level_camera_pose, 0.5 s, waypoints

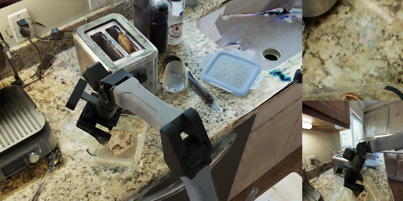R -131 969 680, -40 91 11, 26 0 97, 74. Camera 1025, 0 77 64, 100 0 0
R467742420460591511526500597074

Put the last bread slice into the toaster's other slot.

R465749422462592512529500596074
